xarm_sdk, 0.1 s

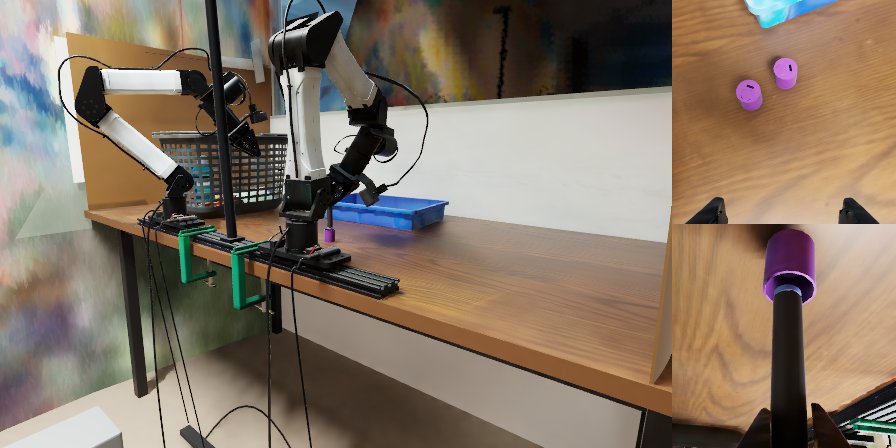R 208 -144 106, -14 51 -85, -95 -31 -4, 13. L 211 167 219, 60 -24 -76, -37 -93 0, 40. Camera -519 -792 242, 74 64 -20, 66 -75 0
right.set_servo_cartesian([207.9, -143.9, 106.4, -177.6, 31.9, -70.7])
right.set_gripper_position(117)
left.set_servo_cartesian([211.4, 166.7, 218.7, -179.8, -40.6, -21.8])
left.set_gripper_position(346)

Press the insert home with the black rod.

right.set_servo_cartesian([206.9, -143.7, 101.4, -179.0, 31.8, -71.4])
right.set_gripper_position(0)
left.set_servo_cartesian([211.5, 166.7, 218.9, -179.8, -40.6, -21.9])
left.set_gripper_position(348)
